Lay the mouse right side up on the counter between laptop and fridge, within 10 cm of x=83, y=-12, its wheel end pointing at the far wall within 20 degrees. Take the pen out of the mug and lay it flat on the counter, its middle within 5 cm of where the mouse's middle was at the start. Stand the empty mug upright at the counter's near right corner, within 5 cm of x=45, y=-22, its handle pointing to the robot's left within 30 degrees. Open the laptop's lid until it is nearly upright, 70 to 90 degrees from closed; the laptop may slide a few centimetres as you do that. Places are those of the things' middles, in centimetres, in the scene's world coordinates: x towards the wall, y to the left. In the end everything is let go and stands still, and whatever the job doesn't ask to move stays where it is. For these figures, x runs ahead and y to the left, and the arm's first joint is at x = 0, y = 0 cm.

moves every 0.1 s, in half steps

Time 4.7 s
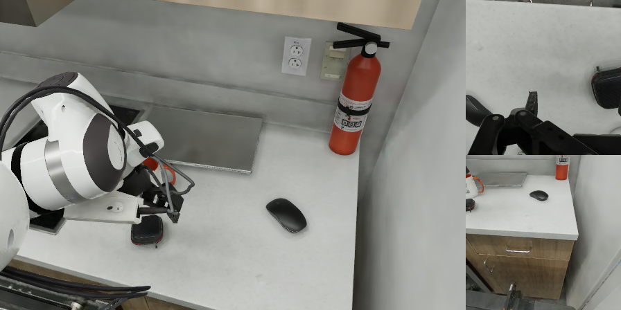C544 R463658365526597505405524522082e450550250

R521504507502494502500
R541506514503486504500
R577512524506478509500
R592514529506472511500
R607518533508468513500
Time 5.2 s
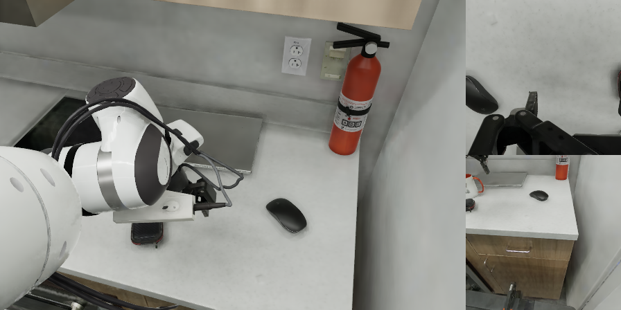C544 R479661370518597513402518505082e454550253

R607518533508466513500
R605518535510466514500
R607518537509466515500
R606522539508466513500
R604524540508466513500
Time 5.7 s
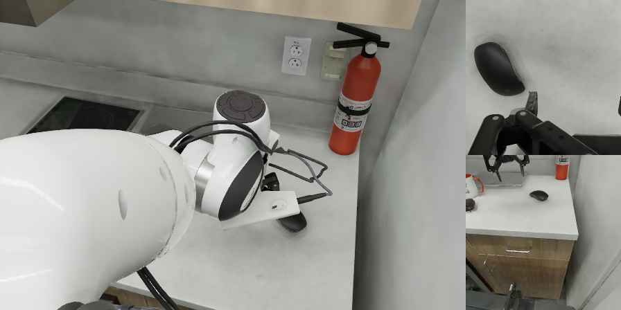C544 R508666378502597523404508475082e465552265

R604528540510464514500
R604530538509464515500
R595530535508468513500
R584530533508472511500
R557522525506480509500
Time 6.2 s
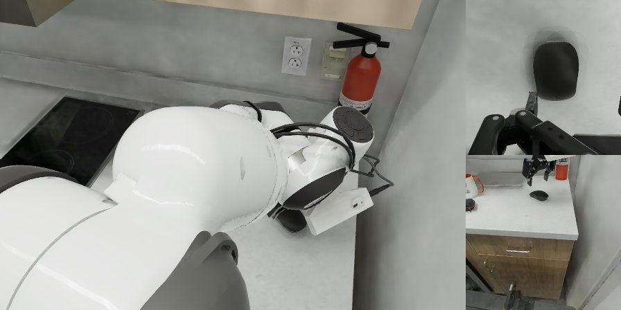C544 R533675385484595528414501449082e477560282

R539514518503486508500
R514502510502492502500
R503498506
hold
hold
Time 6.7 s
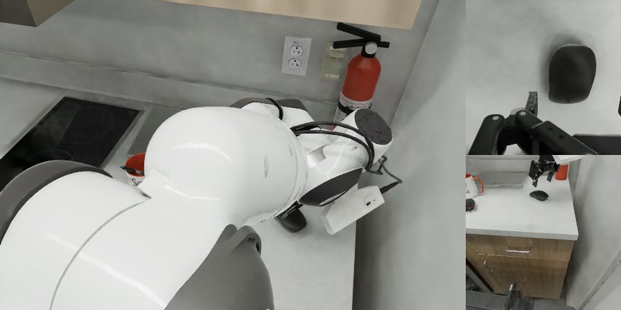C544 R536676387481594528417500444082e481563286

hold
hold
R495520507500502500500
R490542514
R486564525500502500500
R486568527
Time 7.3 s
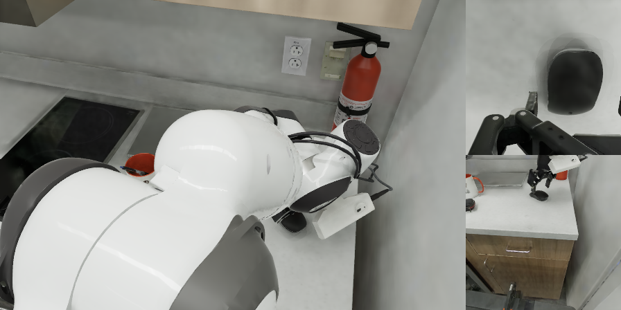C544 R534686390481594528416500446082e482565290

R491548522
R494532515
R499512508
R501504506
R501500504
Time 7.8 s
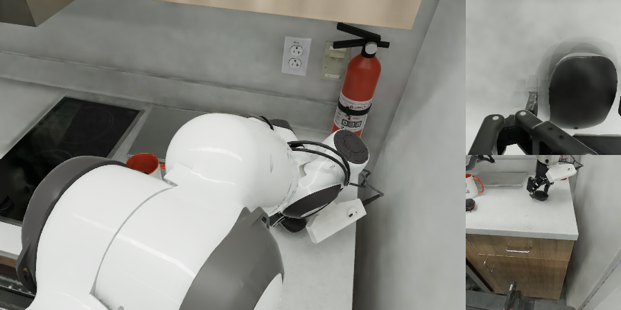C544 R533691392482594528416500446082e483568293

hold
hold
hold
hold
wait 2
R500500500500502500460
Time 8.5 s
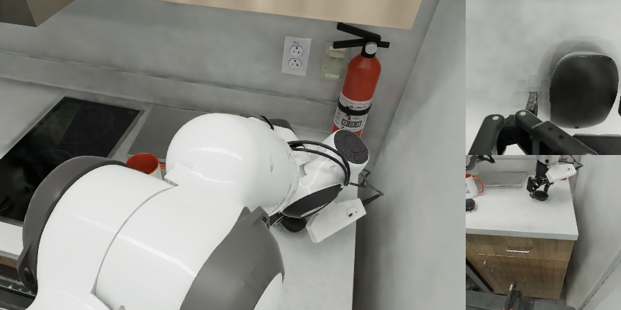C544 R533692392481594528416500446081e484568294

R500500500500502500460
R502500500500500500460
R500502500500500500460
R500502500500500500460
R500500500500500500460
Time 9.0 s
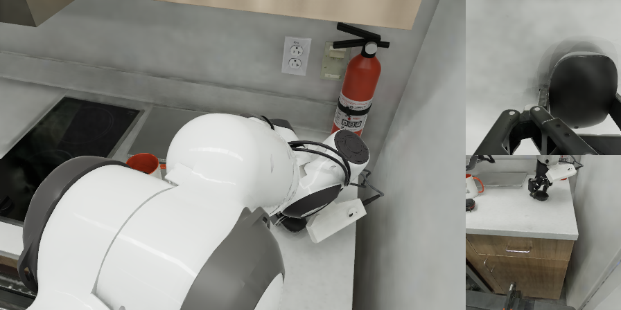C544 R533691392481594528416500446062e483568293

R500484502500500500460
R500466502
R507450517500512500490
R511448531500522500490
R520474560498538500490
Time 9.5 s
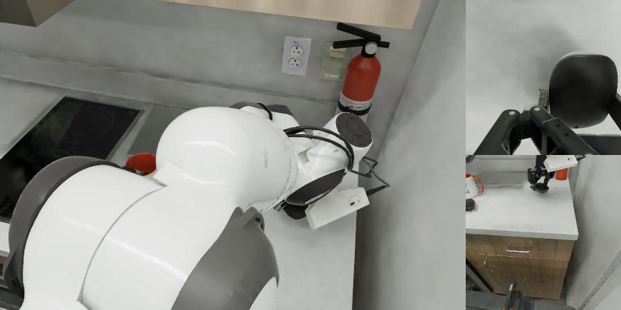C544 R534683396484594531412500453062e482567292

R525494579498552500490
R533504590500554498490
R533502588500554498490
R534496584498554498490
R534498586498556498490
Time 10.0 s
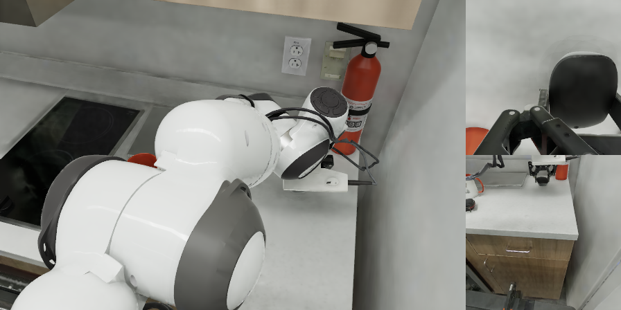C544 R542683420501594534400499508062e481578306

R528508574498548498490
R525512563500538498490
R522522547500520498490
R519530543
R512528526
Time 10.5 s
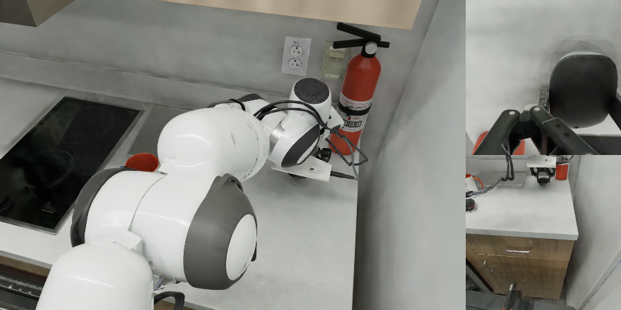C544 R547690433510594533404500529062e480591316

R509516515
R501504504
R498504502
R500504502
hold
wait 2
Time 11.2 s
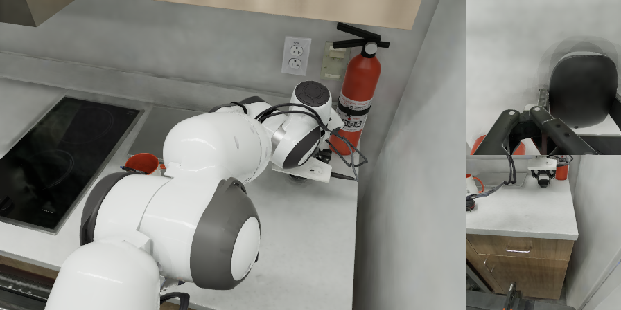C544 R547692435510594533404500529062e481594317

R500502500500500500520
R500500500500500500520
R499482494500500500520
R498462490500500500514
R487434480498500500505
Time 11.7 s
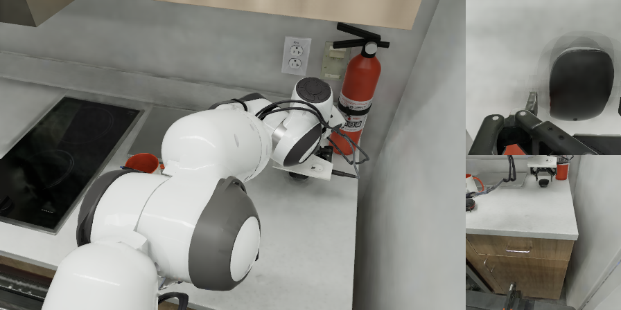C544 R547687434510594533404500529082e480591316

R477424471
R441436459498506500500
R408454448498514500500
R383470440496518501500
R381470441496518499500
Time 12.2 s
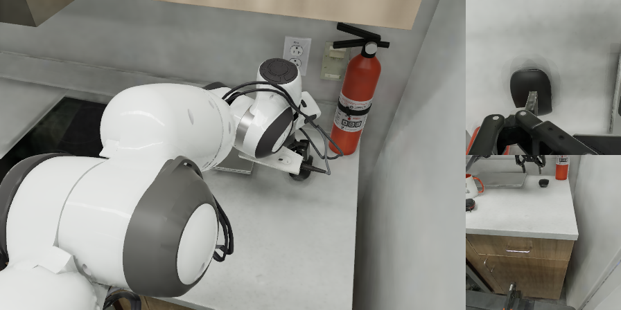C544 R526674423511595530408499538082e469573304

R386468438496518501500
R389470439498518500500
R384470438498518500500
R385470440498518500500
R385470440496518501500
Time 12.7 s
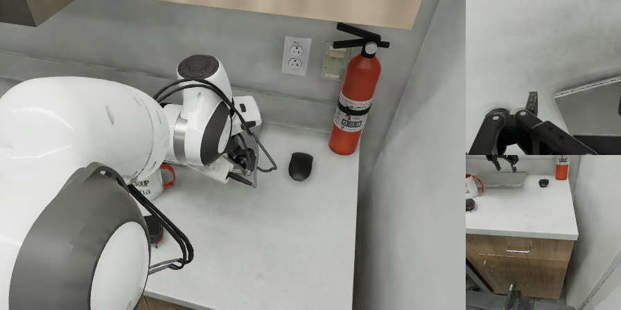C544 R495666409514596526415498553082e458560287

R387470442496518501500
R385472454496518501500
R379474465496518501500
R377478492496520501500
R374480513496520501500
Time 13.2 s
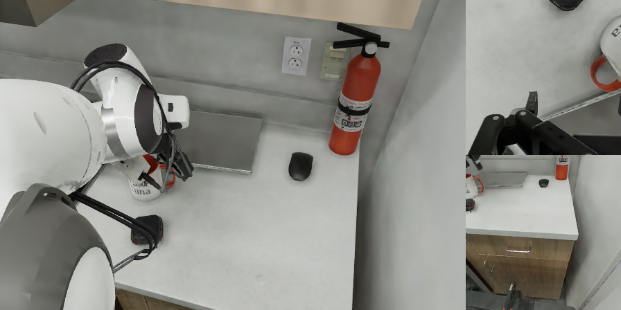C544 R463660402516597520425499566082e454555277

R388486537496518501500
R401490549496516501500
R434494541498512500500
R456494528498508500500
R485494509
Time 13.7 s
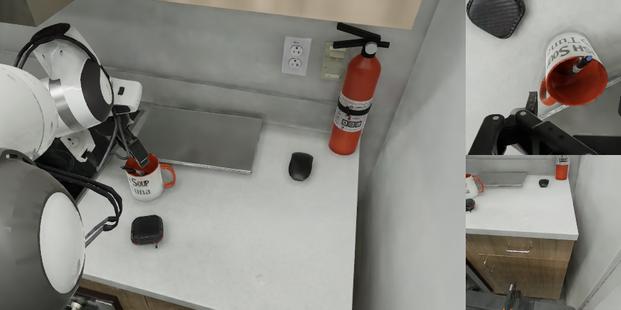C544 R443658411518597517433500574082e446559285

R496496503
hold
hold
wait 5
R493502497491500510460
R485508494483500519460
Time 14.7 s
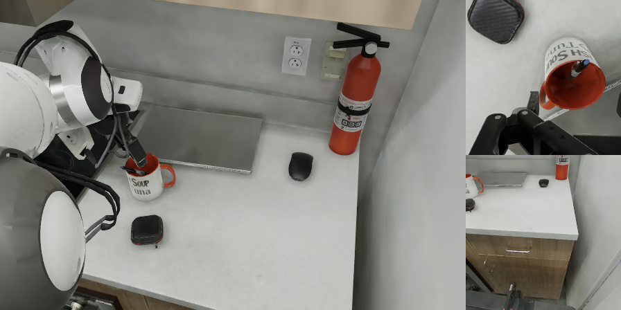C544 R441658410514598512433500574075e446560287

R482512499474500529460
R480518501471500531462
R480528499478500524472
R482532501488500514481
R483532497497498505491
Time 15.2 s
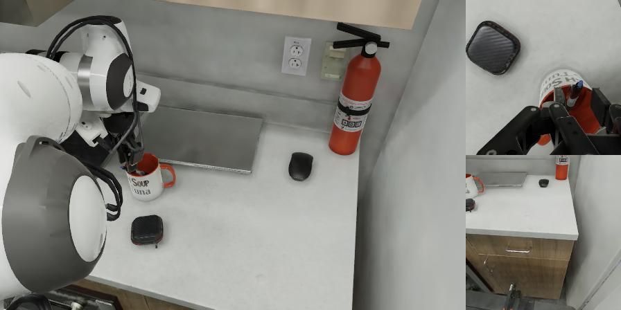C544 R437665408494600494433500574031e446566296

R492524499
R502512502
R502506502
hold
hold
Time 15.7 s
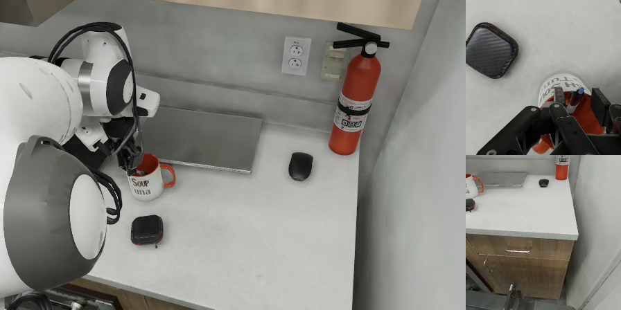C544 R436667408494600494433500574031e446566297

R500502502500502500468
R500502502500502500468
R500502502500500500470
R498502502500500500481
R500502500500500500487
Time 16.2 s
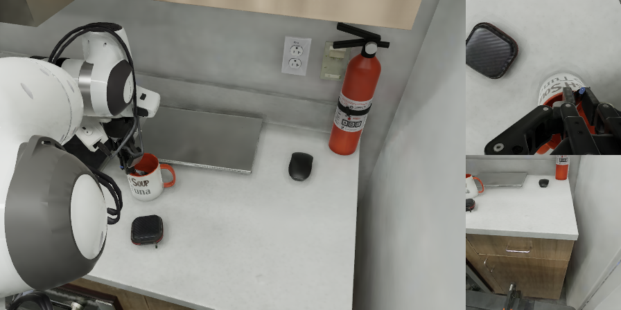C544 R436667408494600494433500574013e446566296

R500500500500500500487
R499488492502492498487
R499478484505484495490
R498458466509472492490
R498450454513464490490
R504450453516456489490
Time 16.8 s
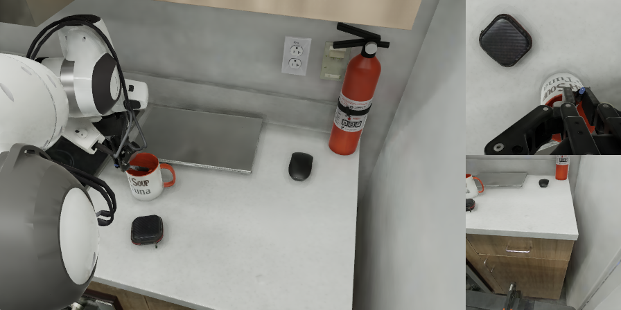C544 R436658402501600501417500556013e449560286

R511456456520450489490
R524464462521448491490
R527466465521448492490
R555478475519474491490
R580488481518500489490
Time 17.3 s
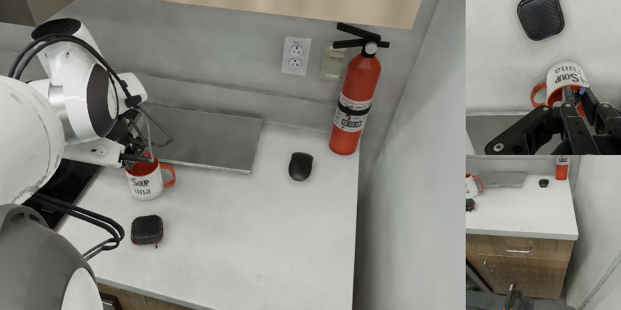C544 R445649395506598520403501523013e456552268

R607506486518526485490
R615514487518544485490
R622530488517550483490
R618536491519548483490
R614550491519548483490
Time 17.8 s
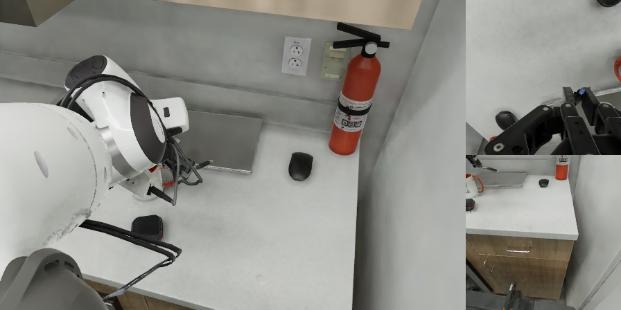C544 R476655392530591528421507561013e460552265

R608558492517548483490
R605566495515548483490
R603568497517548483490
R603568497517548483490
R603568497517548483490
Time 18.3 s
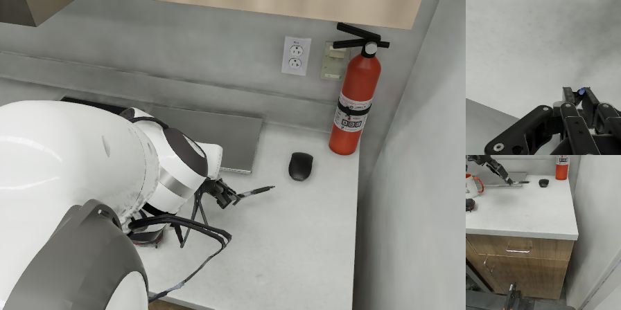C544 R501672390552582523453505588013e460555277

R593562497515544483490
R583556499514540484490
R563548500509522490490
R549542502
R528528497
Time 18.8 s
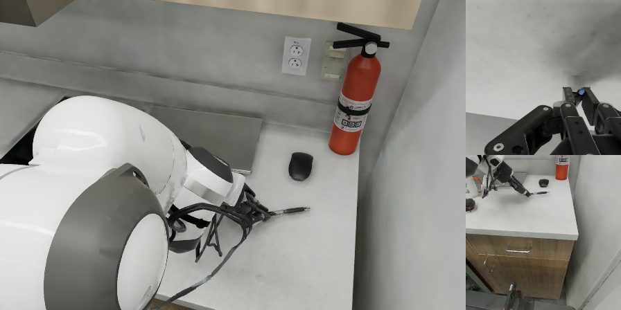C544 R521688389565575514479500598013e461563293

R516518497
R500510502
R500510502
R502506500
R502504500
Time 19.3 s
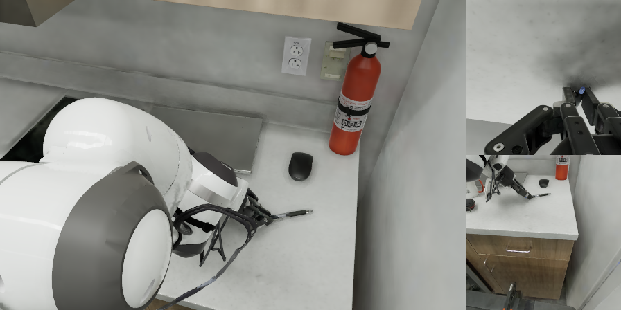C544 R522690389565575514479500598013e461564295

hold
hold
R502500500500500500519
R502498500500500500519
R498480498500500500519
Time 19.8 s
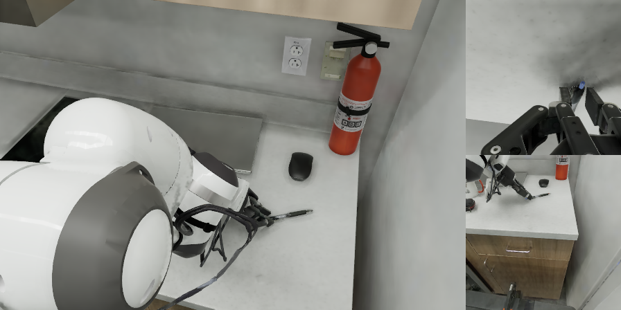C544 R522690389565575514479500598025e461564294

R492462499500498500511
R474440500499500504500
R460434501497504507500
R428440520495510521500
R407450536495516533500
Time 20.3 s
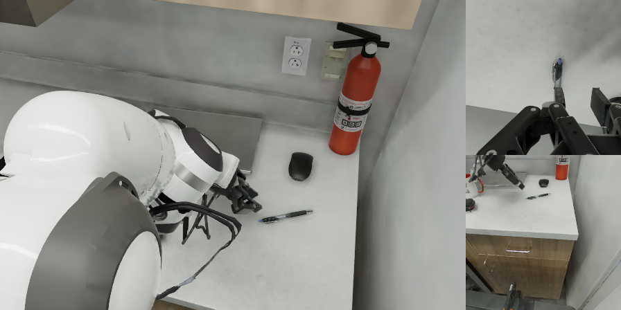C544 R514677391560579513481498598032e461559286

R392456548493516542500
R394458548492516540500
R390466548493516542500
R389470551493518542500
R387476553496516535500
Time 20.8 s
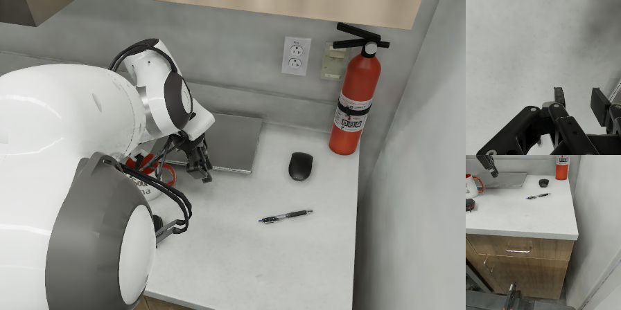C544 R483666406525597502500498600032e458562292

R387478553497514529500
R383490552498514525500
R383492552500514522500
R395496550501512518500
R402498543501510516500
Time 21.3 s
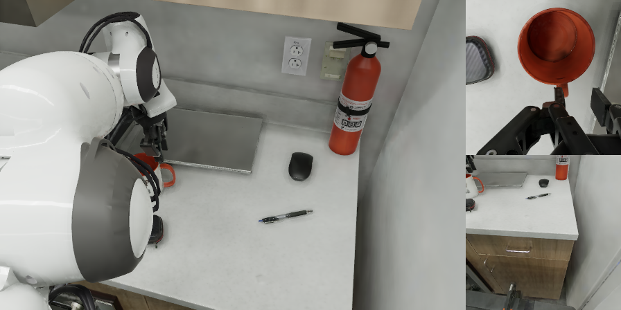C544 R454665420505600500513499599032e455569302

R430498530500508512500
R455498520499504508500
R481498505
R492496499
R495496497
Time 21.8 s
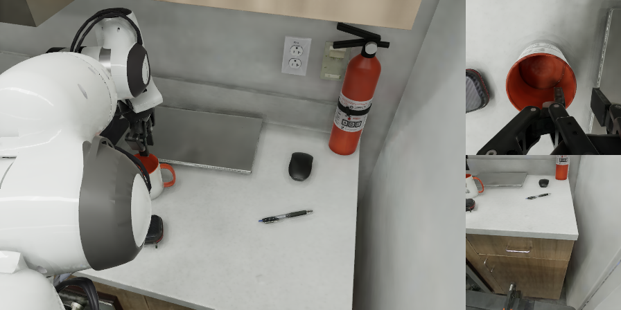C544 R446665423501600501515499599032e453573305

R495496497
R497496496
R497496496
R498496498
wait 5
R496518501
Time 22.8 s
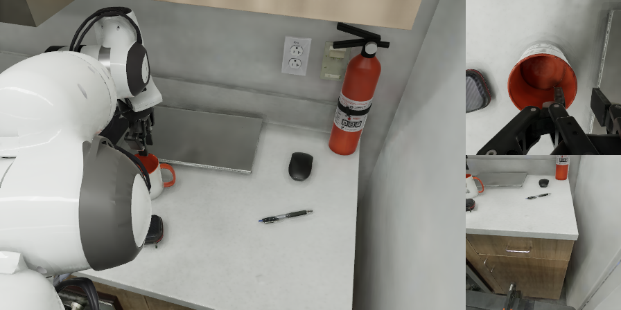C544 R446665423500600500515500599032e453573306

R494534501
R496548503
R501548504
R502534502
R500524502
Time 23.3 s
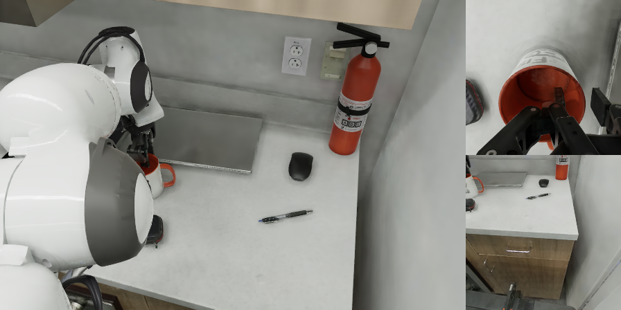C544 R445675423500600500515500599032e453575308

R500510502
R500504502
hold
hold
R500502502500502500468
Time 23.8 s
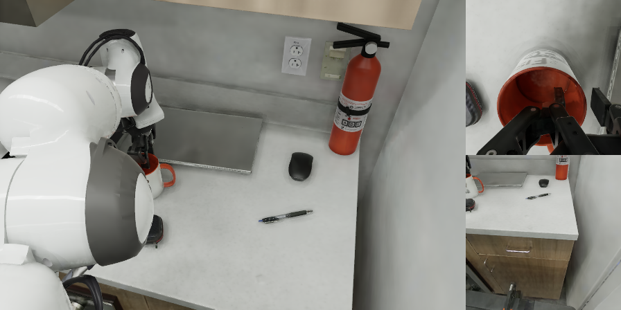C544 R445676423500600500515500599030e453575308

R500502502500502500468
R500502502500500500470
R500502502500500500480
R500500500500500500490
R500500498500500500495
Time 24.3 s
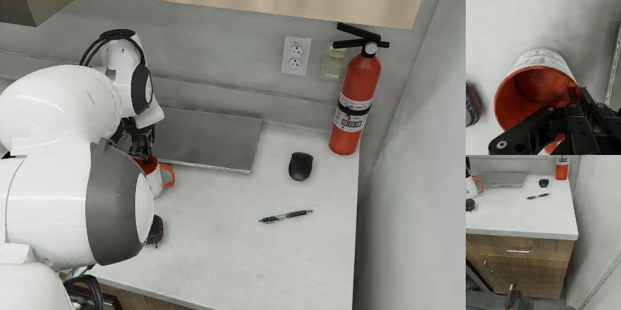C544 R445676424500600500516500599005e453575308

R500482498500500500495
R500466498500500500495
R509440490500494500495
R515428481500490500495
R538452459500466500495
